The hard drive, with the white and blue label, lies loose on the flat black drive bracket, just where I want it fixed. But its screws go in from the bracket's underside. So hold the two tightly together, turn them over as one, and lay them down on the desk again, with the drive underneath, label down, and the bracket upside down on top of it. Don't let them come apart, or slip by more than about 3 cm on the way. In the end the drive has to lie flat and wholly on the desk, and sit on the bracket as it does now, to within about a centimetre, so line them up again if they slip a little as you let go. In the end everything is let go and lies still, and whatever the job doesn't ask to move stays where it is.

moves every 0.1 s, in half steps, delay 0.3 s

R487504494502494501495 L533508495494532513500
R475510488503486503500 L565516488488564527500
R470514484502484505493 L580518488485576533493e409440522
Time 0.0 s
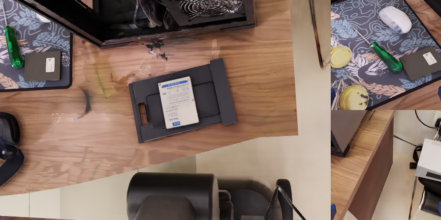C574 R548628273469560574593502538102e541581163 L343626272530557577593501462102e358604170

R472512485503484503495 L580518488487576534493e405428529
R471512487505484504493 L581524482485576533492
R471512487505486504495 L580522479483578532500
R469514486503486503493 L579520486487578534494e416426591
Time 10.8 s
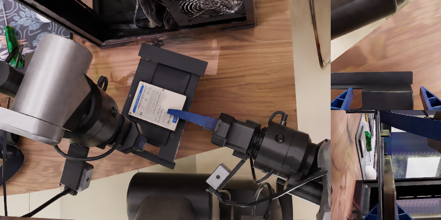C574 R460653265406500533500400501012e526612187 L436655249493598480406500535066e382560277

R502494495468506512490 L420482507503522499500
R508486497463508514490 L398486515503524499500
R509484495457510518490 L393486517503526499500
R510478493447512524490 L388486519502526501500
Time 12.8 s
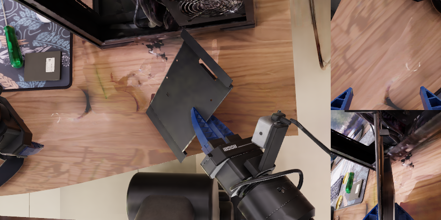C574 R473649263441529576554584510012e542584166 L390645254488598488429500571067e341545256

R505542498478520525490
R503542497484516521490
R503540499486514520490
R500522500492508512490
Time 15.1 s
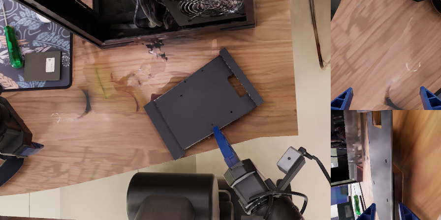C574 R481667252450534580517594471023e535588163 L390645254488598488429500571067e341545256

R518500475499500497510
R510506487
R506504496
R506504496
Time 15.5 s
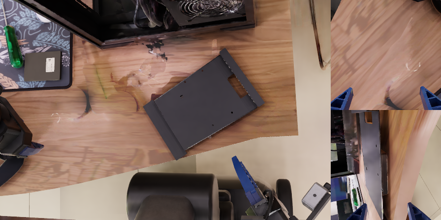C574 R489667240450534580518594470040e537581159 L390645254488598488429500571067e341545256

R506504496
R504504495
R503504497
R503504499
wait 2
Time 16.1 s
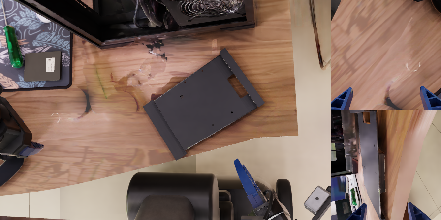C574 R490667238451535579518594470041e537580159 L390645254488598488429500571067e341545256

hold
hold
hold
hold
hold
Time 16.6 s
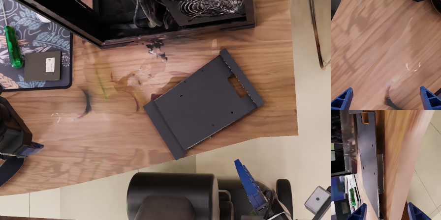C574 R491667238451535579519593470041e537580159 L390645254488598488429500571067e341545256

hold
hold
hold
hold
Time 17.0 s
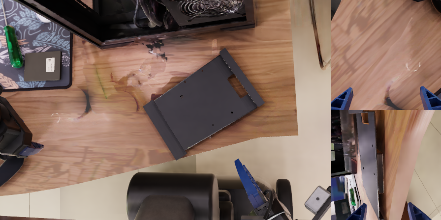C574 R491667238451536579519593470041e537580159 L390645254488598488429500571067e341545256

hold
hold
hold
hold
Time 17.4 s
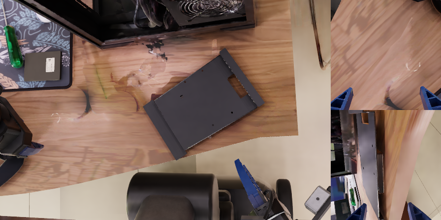C574 R491667238451536579519593470041e537580159 L390645254488598488429500571067e341545256

done
